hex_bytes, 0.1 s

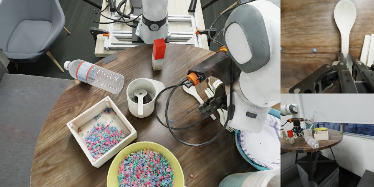R 198 521 225, -14 97 22, 84 0 54, 11. Camera 535, 0 89 45, 100 0 0

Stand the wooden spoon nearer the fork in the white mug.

8427A874D81076482CFFF
